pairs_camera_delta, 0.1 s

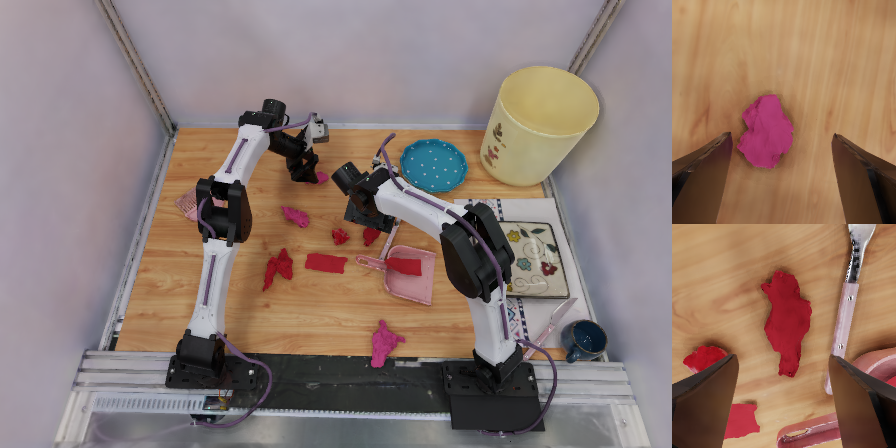R 88 -5 1036, 19 5 98, 94 30 -19, 69. L -60 -155 1128, 77 25 59, 13 84 -53, 73. Camera 966, -2 -51 -86

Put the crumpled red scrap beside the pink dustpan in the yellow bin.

R: position x=-1 y=+1 z=+1 rotation rx=+0.3 ry=+0.3 rz=-0.7 grip=-1 | L: position x=+0 y=+1 z=+1 grip=+1
